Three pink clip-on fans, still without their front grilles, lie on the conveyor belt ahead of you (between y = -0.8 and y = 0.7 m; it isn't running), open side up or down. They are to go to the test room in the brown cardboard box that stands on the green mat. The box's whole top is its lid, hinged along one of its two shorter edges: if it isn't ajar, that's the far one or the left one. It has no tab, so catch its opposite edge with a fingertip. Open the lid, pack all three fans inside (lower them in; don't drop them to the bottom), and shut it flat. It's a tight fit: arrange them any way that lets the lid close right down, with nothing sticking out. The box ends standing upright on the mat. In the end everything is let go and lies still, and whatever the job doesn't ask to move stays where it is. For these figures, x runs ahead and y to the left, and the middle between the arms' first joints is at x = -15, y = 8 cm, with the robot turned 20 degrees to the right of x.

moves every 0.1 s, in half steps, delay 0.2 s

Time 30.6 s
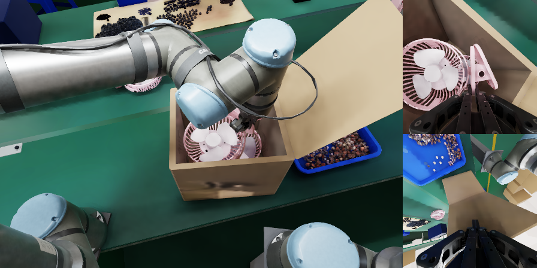C558 R584587353421556475501461408001 L521641341501598522575485565009

L497548499
L498538501
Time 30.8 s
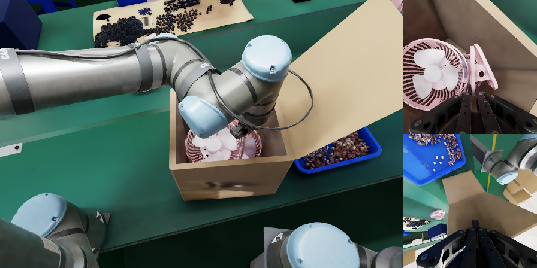C558 R584587353421556475501461408001 L521647342501598522575485565009

L498538501
L497528499500500500514
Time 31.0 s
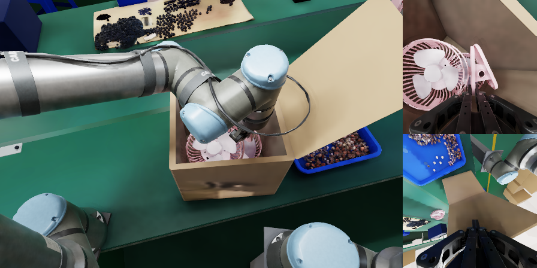C558 R584587353421556475501461408001 L522651342502598522575484565010

L494518496498500501511
L494508496499500503510
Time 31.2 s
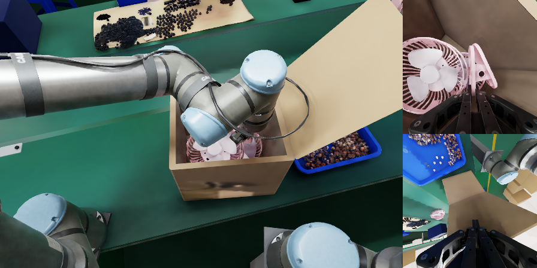C558 R584587353421556475501461408001 L522653342502597522575484564011

hold
hold
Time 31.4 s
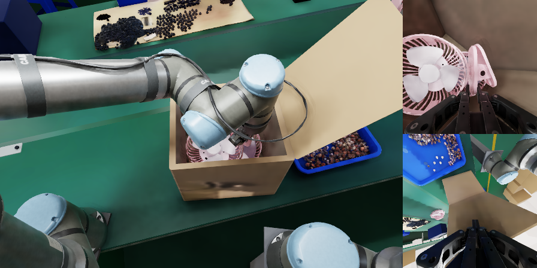C558 R584587353421556475501461408001 L521655342502598522575484565020

hold
hold
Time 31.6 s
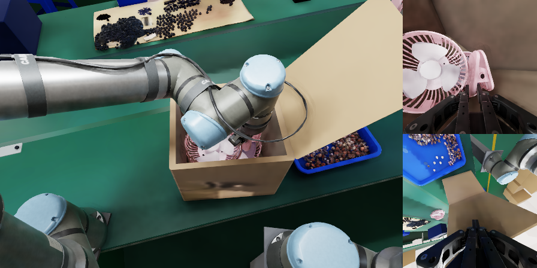C558 R584587353421556475501461408001 L521655341501598522575485564021

L500472500
L500444500
L501396502
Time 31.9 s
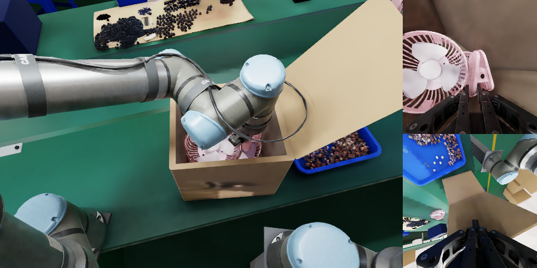C558 R584587353421556475501461408001 L521655341501598522575485564021

L500370500
L499362503
